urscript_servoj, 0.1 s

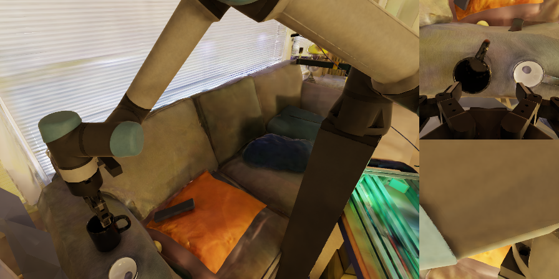R joints -134 -26 77 -142 -90 136, 413 612 408, 0 0 -100, -100 0 0, 78. Camera -75 672 907, 59 -60 -55, -72 -70 0
servoj([-2.3467, -0.4459, 1.3503, -2.4730, -1.5751, 2.3673])
rq_move(22)

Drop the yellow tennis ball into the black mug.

servoj([-2.3622, -0.4427, 1.3849, -2.5250, -1.5683, 2.3515])
